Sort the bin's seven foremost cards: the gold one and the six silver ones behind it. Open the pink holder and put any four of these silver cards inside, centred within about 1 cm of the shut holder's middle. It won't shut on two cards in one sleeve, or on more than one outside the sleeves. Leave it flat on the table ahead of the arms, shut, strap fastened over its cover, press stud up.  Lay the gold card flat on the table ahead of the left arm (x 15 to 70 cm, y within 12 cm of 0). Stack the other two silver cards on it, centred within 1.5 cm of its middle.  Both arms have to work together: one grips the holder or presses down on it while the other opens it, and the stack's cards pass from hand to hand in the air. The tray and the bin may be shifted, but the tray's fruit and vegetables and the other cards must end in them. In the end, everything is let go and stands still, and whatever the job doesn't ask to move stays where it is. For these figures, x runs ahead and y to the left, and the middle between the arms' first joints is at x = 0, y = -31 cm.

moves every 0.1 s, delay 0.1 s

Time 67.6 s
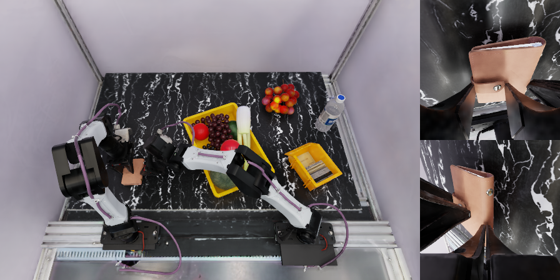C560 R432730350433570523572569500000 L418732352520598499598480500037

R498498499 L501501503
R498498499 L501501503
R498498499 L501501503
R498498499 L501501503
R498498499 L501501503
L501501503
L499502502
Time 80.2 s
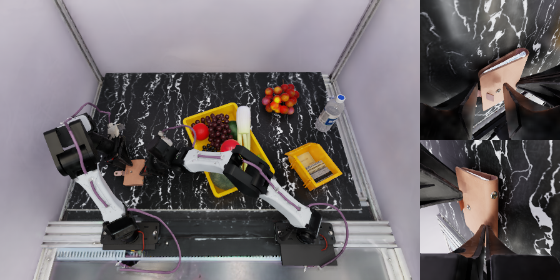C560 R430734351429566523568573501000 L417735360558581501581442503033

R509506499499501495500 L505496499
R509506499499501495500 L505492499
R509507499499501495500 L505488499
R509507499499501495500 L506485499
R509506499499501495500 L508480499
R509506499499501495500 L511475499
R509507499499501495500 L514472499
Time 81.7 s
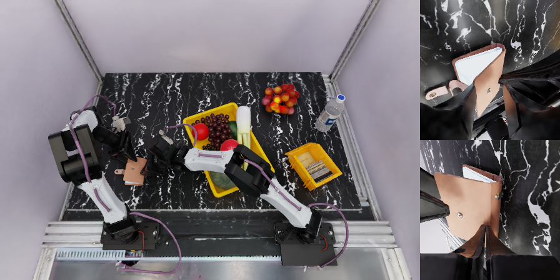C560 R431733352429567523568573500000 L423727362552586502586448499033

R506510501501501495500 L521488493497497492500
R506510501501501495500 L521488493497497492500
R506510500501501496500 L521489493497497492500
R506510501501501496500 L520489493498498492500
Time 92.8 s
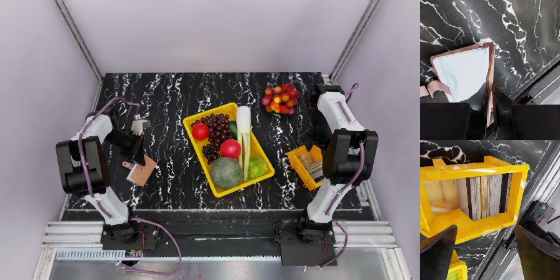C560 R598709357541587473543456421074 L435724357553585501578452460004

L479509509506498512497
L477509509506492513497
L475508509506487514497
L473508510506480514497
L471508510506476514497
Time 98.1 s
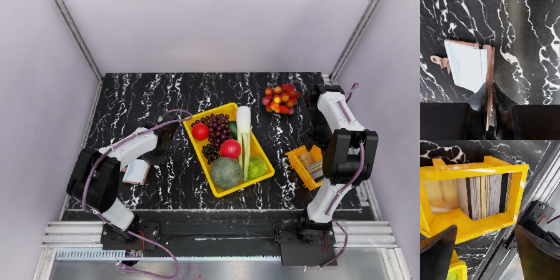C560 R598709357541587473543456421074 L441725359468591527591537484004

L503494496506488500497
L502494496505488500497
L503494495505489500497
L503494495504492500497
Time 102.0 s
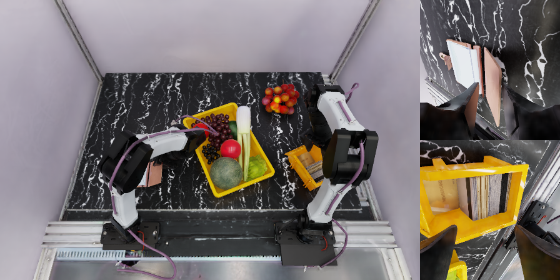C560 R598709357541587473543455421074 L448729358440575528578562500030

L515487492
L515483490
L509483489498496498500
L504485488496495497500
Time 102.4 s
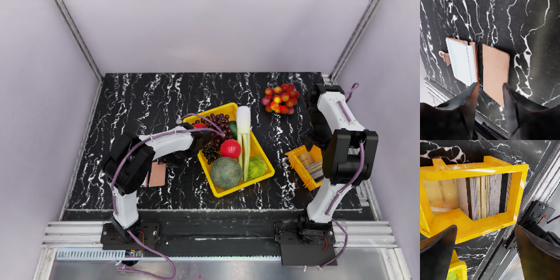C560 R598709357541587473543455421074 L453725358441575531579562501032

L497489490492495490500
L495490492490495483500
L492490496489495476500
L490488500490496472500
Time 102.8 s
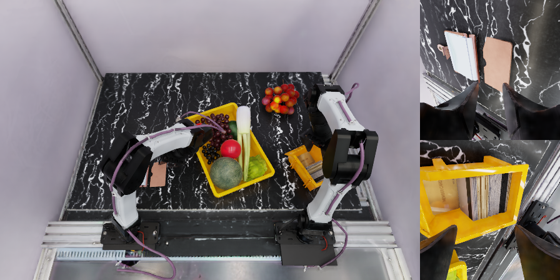C560 R598709357541587473543455421074 L453722357445580524582557500032

L491490501491497471500
L494494500490499471500
L496498499490500472496
L498499499491501472500
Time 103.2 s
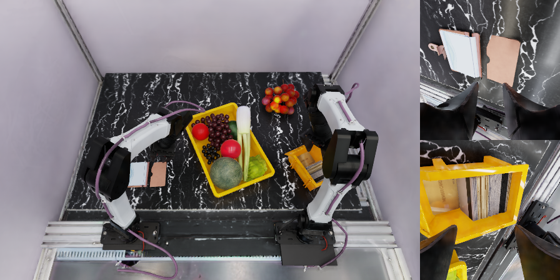C560 R598709357541587473543455421074 L448718359464592514593536503031

L500497500493501473495
L502495501495501473500
L503494502496501475500
L503493503498501476500
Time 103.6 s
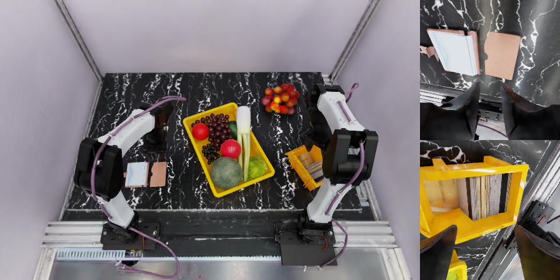C560 R598709357541587473543455421074 L445718359482598504598517503027

L504491504499501479500
L505490505501501480500
L506489506502501482500
L505490504502501483500
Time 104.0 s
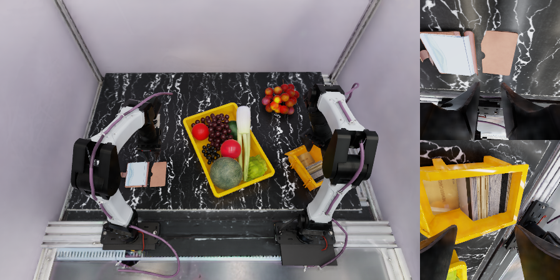C560 R598709357541587473543455421074 L443718359497600500600503504027

L505491503502501487500
L506491503502501490500
L507492503503501492500
L506492502503501493500
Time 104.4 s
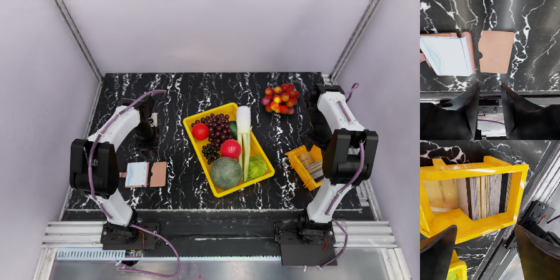C560 R598709357541587473543455421074 L443717360504600500600496504027

L506494501502500493500
L505494501502500493500
L504494501502500494500
L502494502503500496500
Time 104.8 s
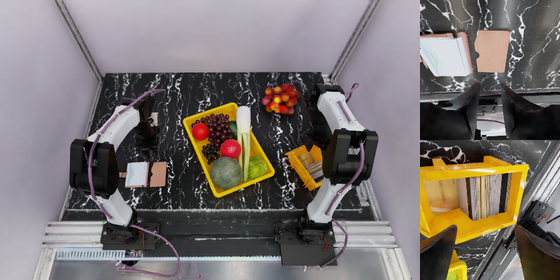C560 R598709357541587473543455421074 L444717360507600499600493503027

L502496501502500498500
L501499501
hold
L500502501
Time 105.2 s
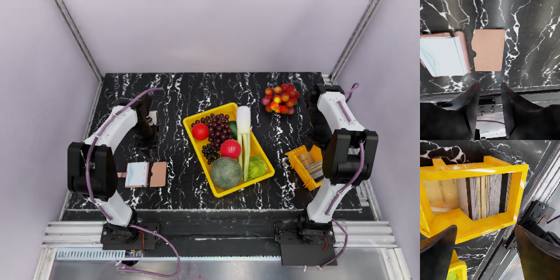C560 R598709357541587473543455421074 L445715360510599502599490503027

L500502500
L499502500
L499502500
L500502500
L499502500
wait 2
R500508500 L495504499500503500500
R501516499 L490506499500506500500
R501527498500500500505 L484509498501511499492
R501536497499500500505 L479512497501514498492
R502539497500500500506 L474515495501519497489
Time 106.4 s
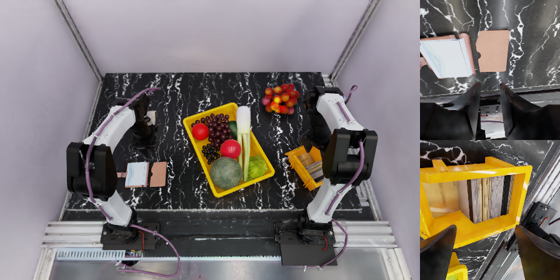C560 R598712356541587473543455421077 L442716360510599502599490498023

R503539499 L472516494502523496494
R504530498 L471516495503526495491
R506521497 L470517495504528495495
R507514495 L471516495505528495494
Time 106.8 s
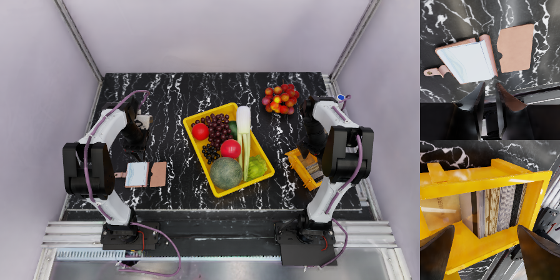C560 R598721355541587472543454422081 L432720359512599500598488481012

R508511491 L472516496505528495500
R508508489 L476515496505527495500
R508506489 L479514497505526495500
R507502493 L483517497503520496495
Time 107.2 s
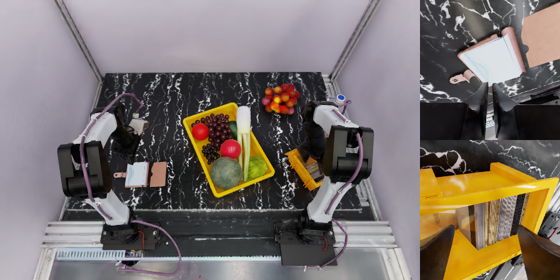C560 R600725352541586471542453422081 L423724358515599501591486460005

R505499496503499499500 L485520496502515496495
R503497499503499499500 L489522497501509497500
R502498498 L491524496499506497500
R502498498 L494523496499504497500
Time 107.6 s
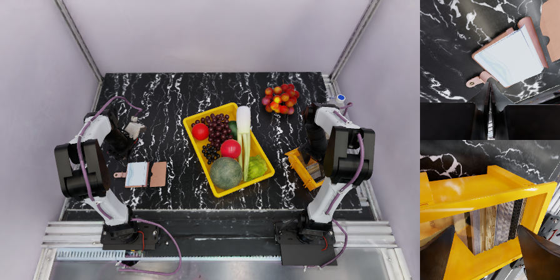C560 R601726351542586471542453422081 L417727358516599502585487448000

R502498498 L496521497499503497500
R501497498 L499516496499502497500
R501498499 L501511496499502497500
L503508496499501497500
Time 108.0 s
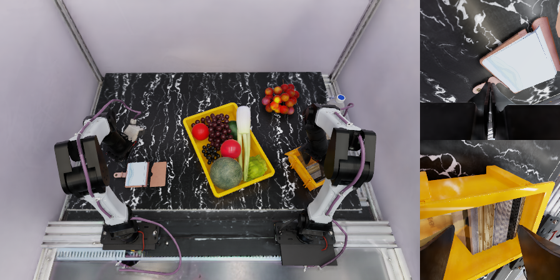C560 R601725351542586473543454422081 L414731358516599502583487446000

L504507495499501497500
L504507494498500497500
L504507494498500497500
L504506494498500497500
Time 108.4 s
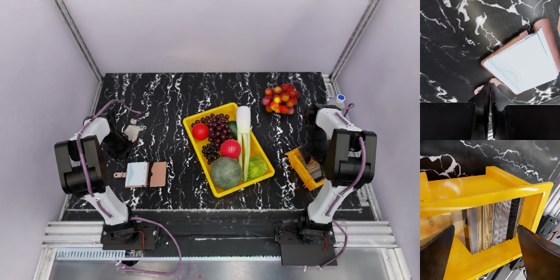C560 R601725351542587473543455422081 L414732358517599502583487446000

L503504496
L502502498
hold
hold
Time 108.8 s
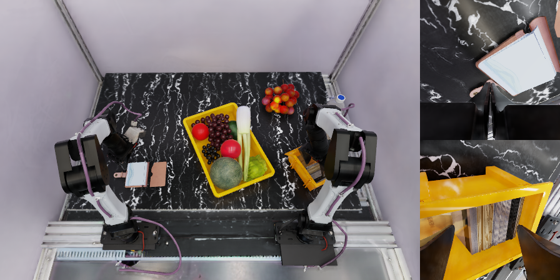C560 R601725351542587473543455422081 L415733357519598501583484446000

hold
hold
R500501499500501500491
R500501499499502500491
R499501498499503500483
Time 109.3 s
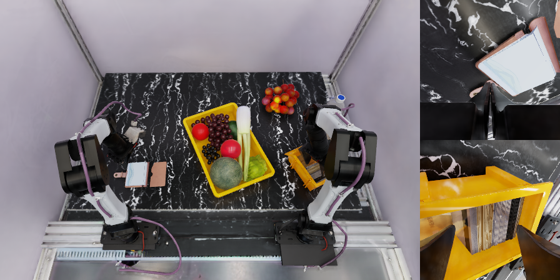C560 R601725351542587473543455422073 L415733357519598501583484446000

R499500498499503500489
R499500498499504500482
R499500497499504500488
R498498498498504501484
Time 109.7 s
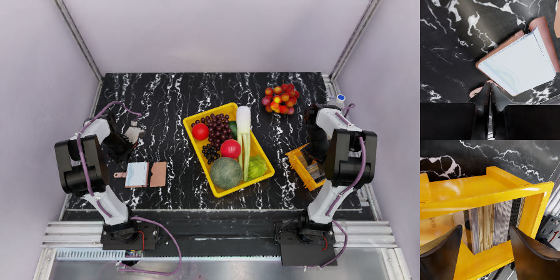C560 R601725351542587473541455421057 L415733357519598501583484446000

R498497498498503501491
R497495499498502501486
R497494499498502501491
R497493500498502501486
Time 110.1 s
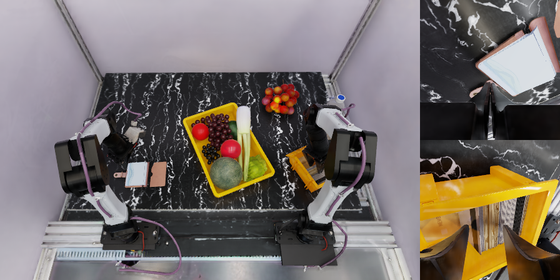C560 R601725351542587473540456420038 L415733357519598501583484446000

R496491500497502501491
R496493501497501501489
R495495501497501501494
R494499503497501501491
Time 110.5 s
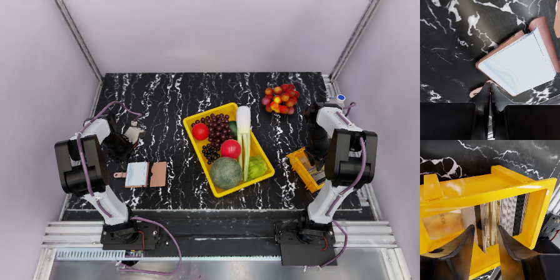C560 R601724352542587474540456419027 L415733357519598501583484446000

R493500503497501501494
R494500503497501501485
R494499501497501501489
R494498500497501502492
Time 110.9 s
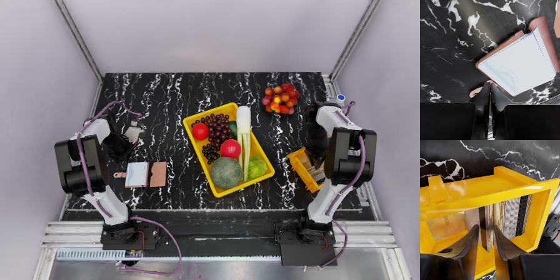C560 R601725353542587473539456419014 L415733357519598501583484446000

R495499498496500502500
R494499498496500502500
R494499499496500502500
R493499501498500502500
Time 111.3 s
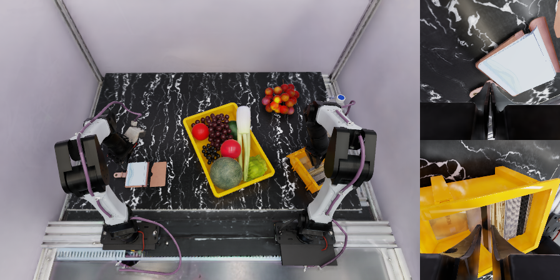C560 R601724354542587473539456419011 L415733357519598501583484446000

R492498504500500503500
R492498506502501503500
R492498509504501503500
R492499510507501505500
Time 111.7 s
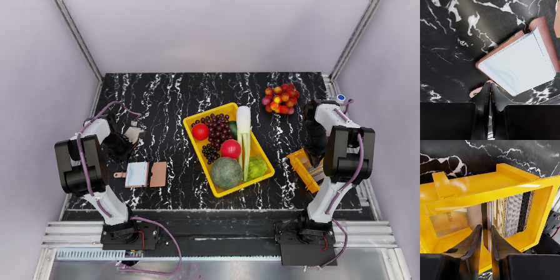C560 R600724354541587472539455420009 L415733357519598501583484446000

R492499512511500506500
R493498513514500507491
R494498515518500508491
R493498515519500508500
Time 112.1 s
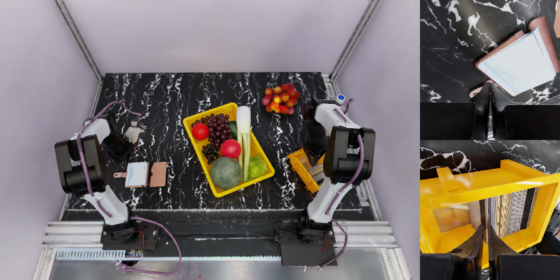C560 R599724355538589474540459418002 L415733357519598501583484446000

R495500515519500508500
R500500500500500500500
R500500500500500500500
hold
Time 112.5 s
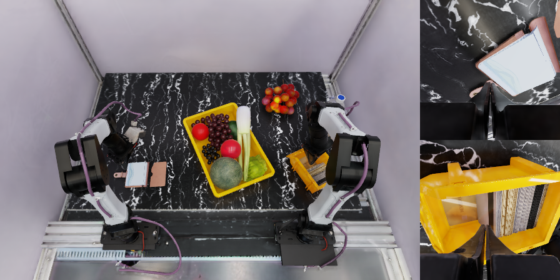C560 R597723355534592480541466415000 L415733357519598501583484446000

R502499504
R502498507506500500500
R502498510509500501500
R501497513513500502500
R500497515517499504500
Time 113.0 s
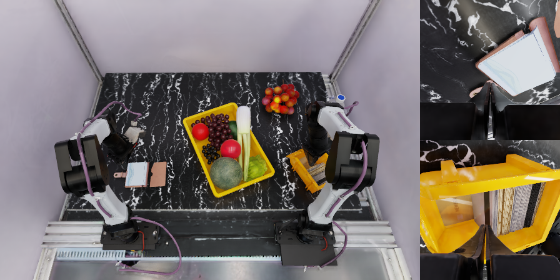C560 R597724355534592479541466416000 L415733357519598501583484446000

R500496516520499505500
R500496517520499506500
R500497518519499506500
R499498519518498506500
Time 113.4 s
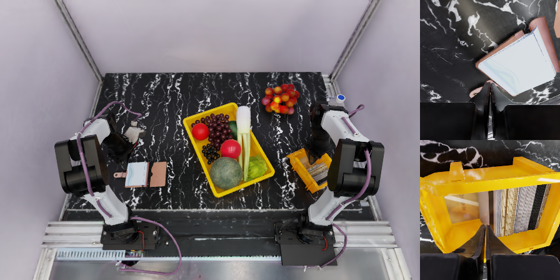C560 R597722356531594490542477412000 L415733357519598501583484446000

R499499517516498505500
R499498516516498504500
R499497515513498503500
R500497513511498502500
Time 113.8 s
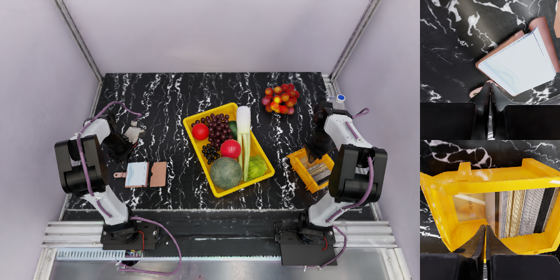C560 R597723357528596497543485411000 L415733357519598501583484446000

R501498512509499502500
R501498511509499502500
R501498510508499502500
R501497510507499501500
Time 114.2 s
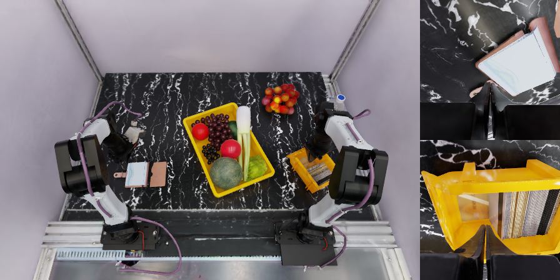C560 R597723358526597501543489410000 L415733357519598501583484446000

R500498509505499500500
R500500506503499500500
R500501502
hold
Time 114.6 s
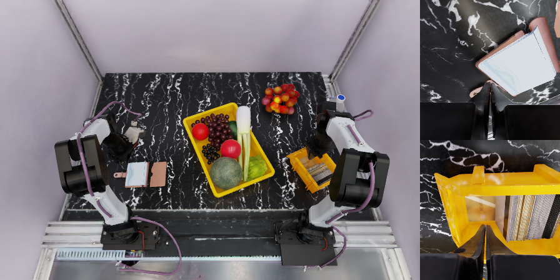C560 R597722361526596506544494410000 L415733357519598501583484446000

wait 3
R500492499
R500484499
R501483496496501498514
R502483495493501497513
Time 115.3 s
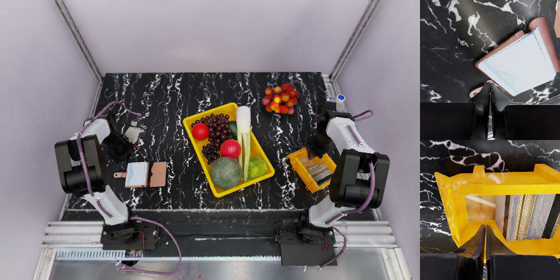C560 R597721360525597506544494410000 L415733357519598501583484446000

R503489493489501494531
R505497489484501492520
R506505486480501490533
R506508484478501489521
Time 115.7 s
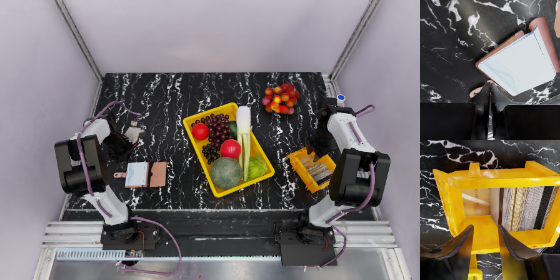C560 R597718359528596500544487411034 L415733357519598501583484446000

R507507484478502488534
R508504485479502488521
R509503485482502489525
R509503485483502489512
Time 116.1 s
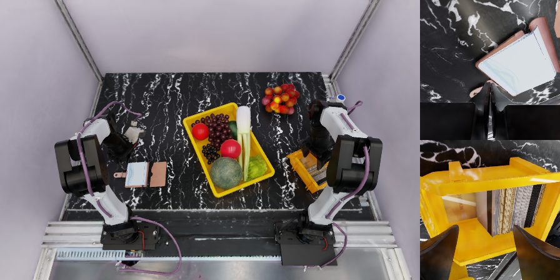C560 R598722356534592482543468415071 L415733357519598501583484446000

R509502485488501491509
R509502487491500493500
R509502488494500494500
R509504485495500495500
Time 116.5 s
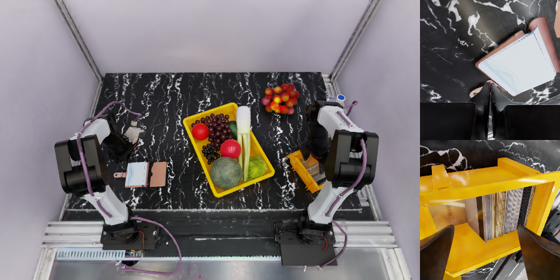C560 R599723353537589475541460418081 L415733357519598501583484446000

R508506484495500495500
R510505486496500495500
R510501491498500495500
R509498495499500495500
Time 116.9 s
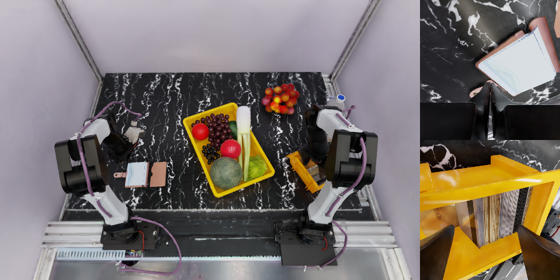C560 R600726349538588471540457419081 L415733357519598501583484446000

R508496496499499495500
R507496497499499496500
R507496496498499496500
R507496496498499496500
